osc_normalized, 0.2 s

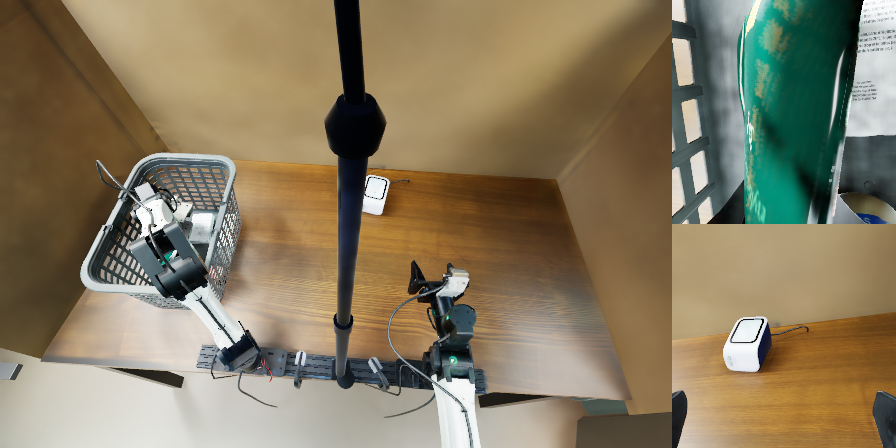R 246 -229 191, 99 12 -5, 11 -98 -19, 102. L 330 540 89, 20 19 -96, -1 -98 -19, 22. Camera -147 15 979, 54 3 -84, 8 -100 1

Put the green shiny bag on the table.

[0.000, 0.000, 0.000, 0.000, 0.000, 0.000, -1.00, 0.046, 0.027, 0.142, 0.029, -0.025, 0.000, 0.63]
